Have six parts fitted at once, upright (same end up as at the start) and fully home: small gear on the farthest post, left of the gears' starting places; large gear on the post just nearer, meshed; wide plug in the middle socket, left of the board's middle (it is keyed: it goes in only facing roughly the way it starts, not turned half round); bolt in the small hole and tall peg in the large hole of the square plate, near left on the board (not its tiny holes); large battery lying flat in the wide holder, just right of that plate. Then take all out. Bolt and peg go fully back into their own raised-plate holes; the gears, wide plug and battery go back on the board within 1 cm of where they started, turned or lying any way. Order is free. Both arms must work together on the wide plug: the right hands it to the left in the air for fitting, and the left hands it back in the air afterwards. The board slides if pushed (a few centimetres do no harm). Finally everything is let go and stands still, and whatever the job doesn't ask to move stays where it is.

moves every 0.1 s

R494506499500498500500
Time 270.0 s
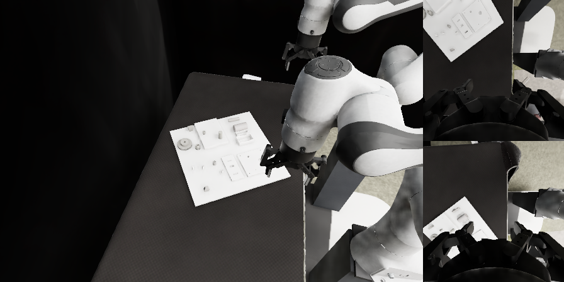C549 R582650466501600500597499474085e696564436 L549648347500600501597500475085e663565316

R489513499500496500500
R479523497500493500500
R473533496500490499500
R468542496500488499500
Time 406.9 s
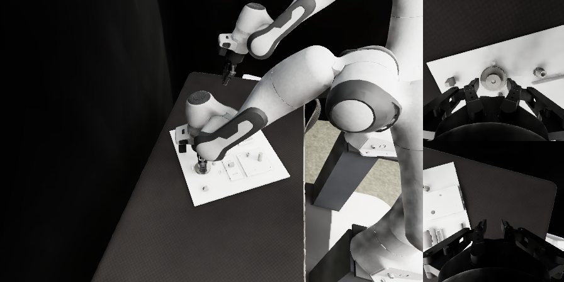C549 R514688505469595498494500600032e627569474 L492715407501600500492500600059e576585360

L499501500500500500460
L499501500500500500460
L499501501500500500460
L499501501499500500460
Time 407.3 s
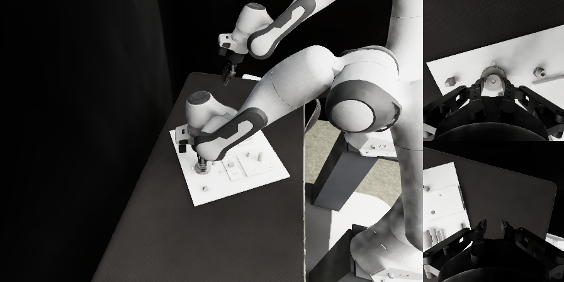C549 R514688505469595498494500600032e627569474 L492715407501600500492500600039e576585360

L499501501499500500461
L499501501499500500469
L499496500499500500469
L500491499499500500469
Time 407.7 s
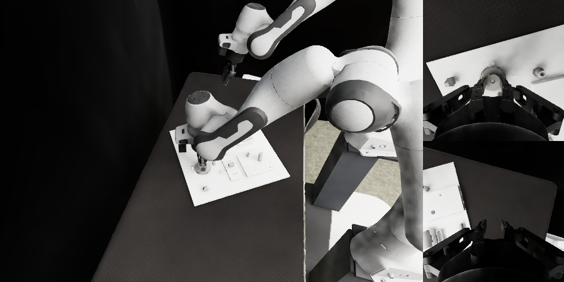C549 R514688505469595498494500600032e627569474 L492715407501600500492500600031e576585360

L500482499
L500474499
L494469509
L488467518
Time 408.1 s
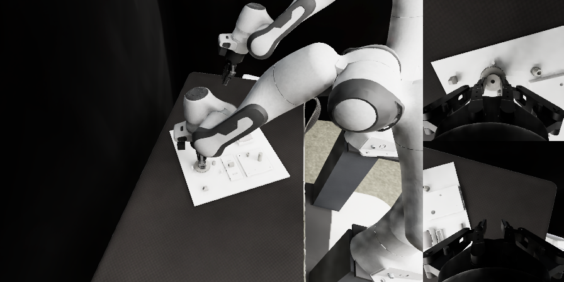C549 R514688505469595498494500600032e627569474 L491711407502600500492501600031e577584360

L480474531
L475482540
L473492540
L471502540
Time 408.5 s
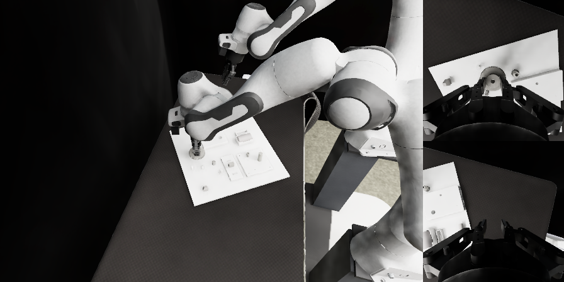C549 R514688505469595498494500600032e627569474 L486704416501600501494500600031e576586362

L468506540
L467506541500497500490
L466509541500497500490
L468511539500497500490
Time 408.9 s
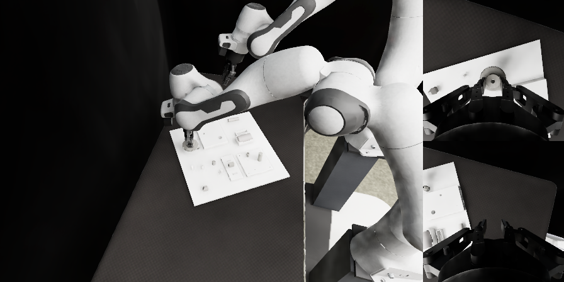C549 R514688505469595498494500600032e627569474 L478705429501600500495500600031e571598368

L471512535500497500490
L476512530500496500490
L482514520500496501490
L488515512500496501490
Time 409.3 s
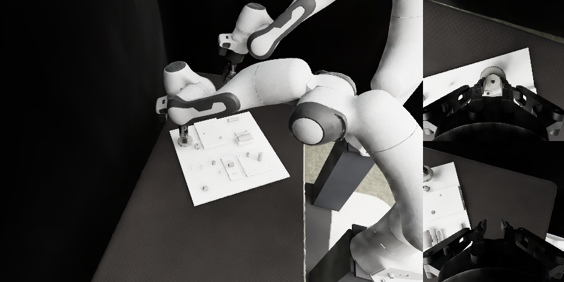C549 R514688505469595498494500600032e627569474 L473709436501600500495500600031e567609372

L492515505500497501490
L495512501500497500490
L496509500500497500490
L496508500501497501490
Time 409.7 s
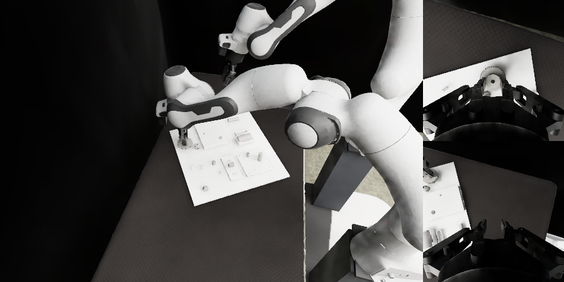C549 R514688505469595498494500600032e627569474 L473713437502600499495501600031e566613373

L496507500501497501490
L496508500501497501490
L495505500501497501490
L495504500501497501490
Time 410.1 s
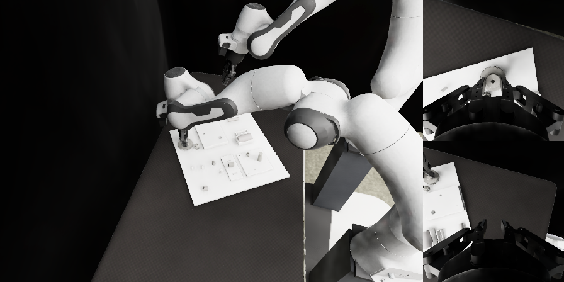C549 R514688505469595498494500600032e627569474 L473715437502600499495501600031e566614373

L495504500501497501490
L495504500501497501490
L495504500501497501490
L495504500501497501490
L496504500501497501490
L497504500501497501490
L497504500
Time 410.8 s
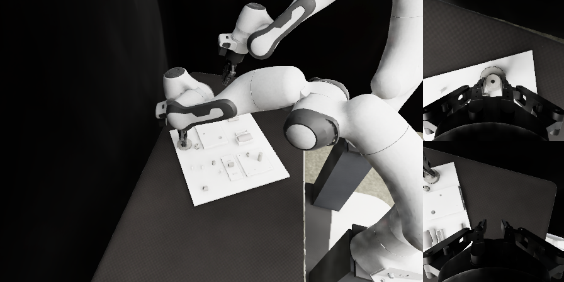C549 R514688505469595498494500600032e627569474 L472715437502600500492500600031e565615373

L498504499
L499504499
L500504499
L500503499
L501503499
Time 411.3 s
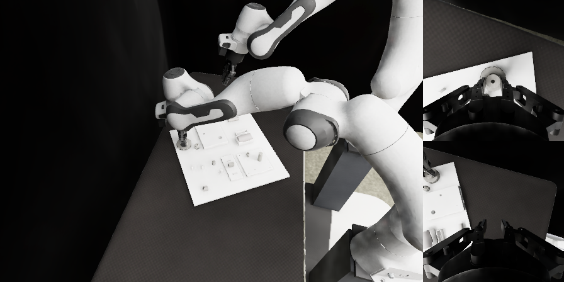C549 R514688505469595498494500600032e627569474 L472715437501600500491500600031e565615373

L500501500500501500516
L500499500500501500516
L502490499500500500516
L503480499500500499510
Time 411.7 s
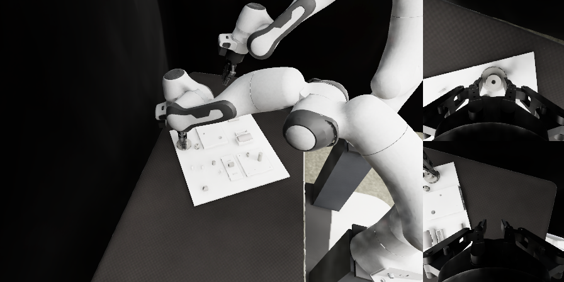C549 R514688505469595498494500600032e627569474 L471716437502600500491500600046e565615372

L515474492501498497500
L528471484501496494500
L530475483501497494500
L540478476501496492500
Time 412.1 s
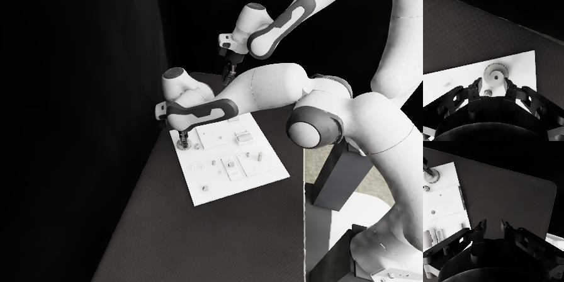C549 R514688505469595498494500600032e627569474 L474712435504600502488499599047e566610371

L547481473501495491500
L553484469501494491500
L545485474501496493500
L547484473501496493500
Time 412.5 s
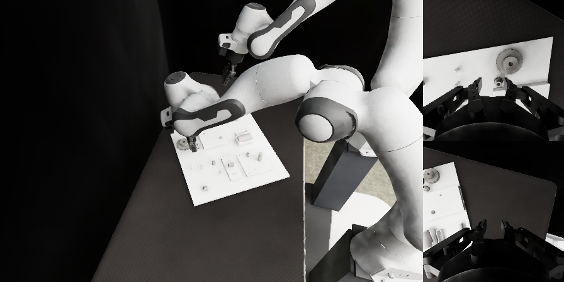C549 R514688505469595498494500600032e627569474 L483711428512599503482499598047e569601368

L550484472502495493500
L554484469502495492500
L546484473502496493500
L547484471502496493500
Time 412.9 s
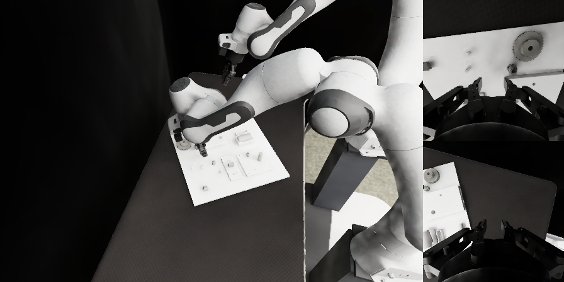C549 R514688505469595498494500600032e627569474 L493711422519598505477500597047e572593364

L548483471502495493500
L553484469502495493500
L544484474502497494500
L544488474502497494500
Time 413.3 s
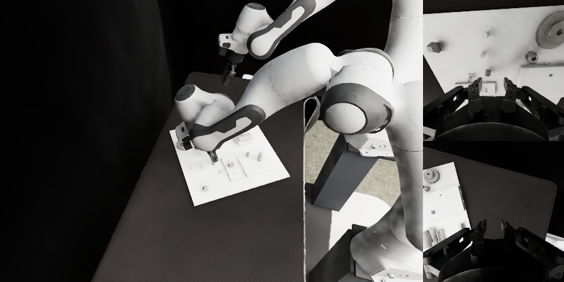C549 R514688505469595498494500600032e627569474 L503710415526596507471501596047e575586360

L541491476503497494500
L540494477503497495500
L536495479503498495500
L531493482503499497500
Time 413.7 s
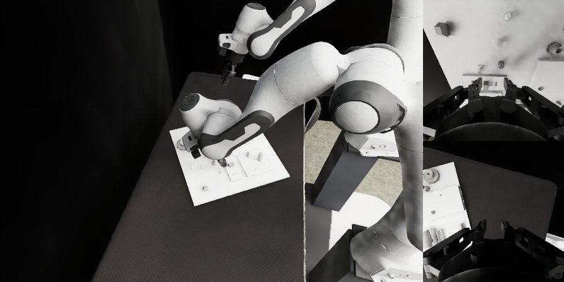C549 R514688505469595498494500600032e627569474 L512712410532594509466502594047e577583358

L523495488503500498500
L516496492
L512498495502502500500
L510499497502503501500
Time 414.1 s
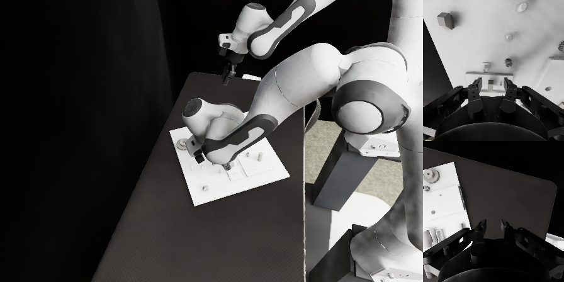C549 R514688505469595498494500600032e627569474 L514714408533594510464502593047e577582357

L508500498502503501500
L507502499502503500500
L506503498502503500500
L506501498502503500500
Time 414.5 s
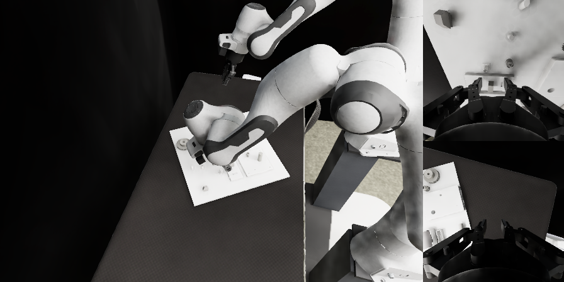C549 R514688505469595498494500600032e627569474 L515715408533594510464502593047e577582357

L505499499502503500500
L505496499502503500500
L505494499502503501500
L505494499502503501500
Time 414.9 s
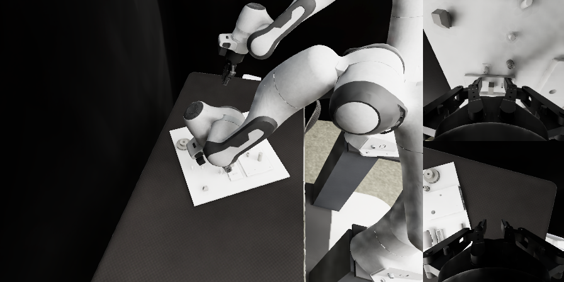C549 R514688505469595498494500600032e627569474 L515716408533594510464502593047e577583357

L505494499502503501500
L505494499502502500500
L505494498
L505494498
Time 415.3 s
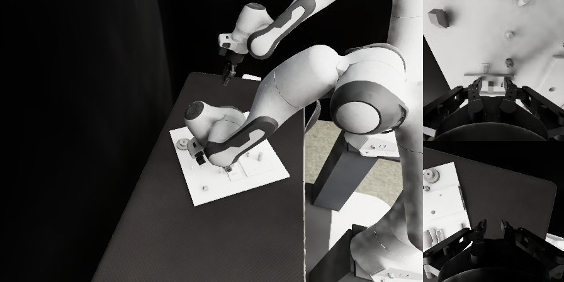C549 R514688505469595498494500600032e627569474 L515716409533594511466501594047e577582357

L503495498
L502497498
hold
hold
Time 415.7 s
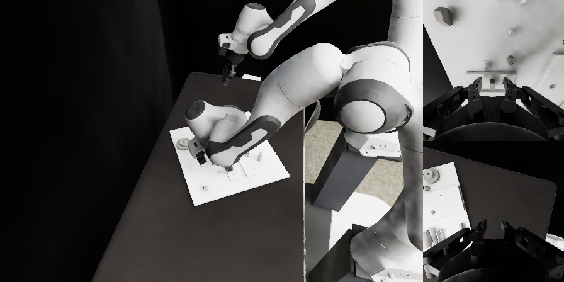C549 R514688505469595498494500600032e627569474 L516714408533594511466500594047e578581356

hold
L499502501
L499501501
L499501501
L499501501
L499501501
L499501501
L499501501
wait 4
R500500500500500500512 L499501501500500500460
R500500500500500500512 L499501501500500500460
